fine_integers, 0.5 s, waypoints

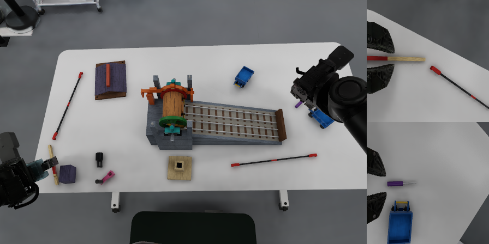R 561 -380 70, 24 -27 -93, -75 -66 0, 28. L 343 484 37, 44 18 -88, 39 -92 1, 21. Camera 146 -4 860, 39 4 -92, 2 -100 -4
56129,-38030,7041,26862,-12170,4973,2834,34289,48357,3737,-29044,-5850,-7286,2058

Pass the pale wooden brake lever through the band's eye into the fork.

56129,-38030,7041,26866,-12154,4986,2849,34993,48703,1516,-29047,-5854,-7267,0
